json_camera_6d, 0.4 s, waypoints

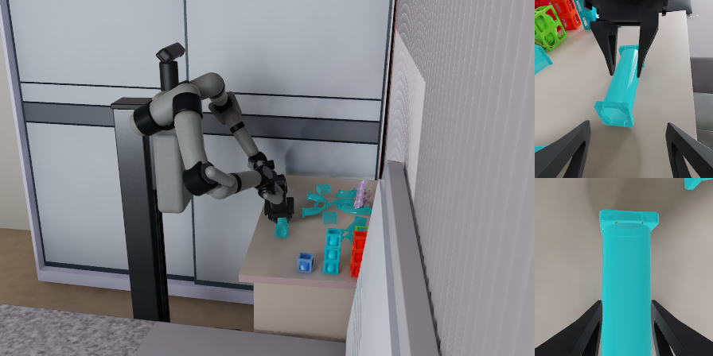R 53 152 1958, 14 65 75, 99 -7 -12, 38. L 31 74 2066, 14 61 -78, -98 20 -2, 59. Camera 855, 0 -94 -34
{"right": {"position": [0.053, 0.152, 1.958], "rotation": [0.027, -0.761, 0.649, 0.990, -0.069, -0.122], "gripper": 0.038}, "left": {"position": [0.031, 0.074, 2.066], "rotation": [-0.146, -0.765, -0.628, -0.979, 0.204, -0.021], "gripper": 0.059}}

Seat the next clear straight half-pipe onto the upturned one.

{"right": {"position": [0.052, 0.151, 1.960], "rotation": [0.018, -0.762, 0.648, 0.991, -0.071, -0.112], "gripper": 0.050}, "left": {"position": [0.030, 0.074, 2.066], "rotation": [-0.146, -0.764, -0.628, -0.979, 0.204, -0.020], "gripper": 0.060}}
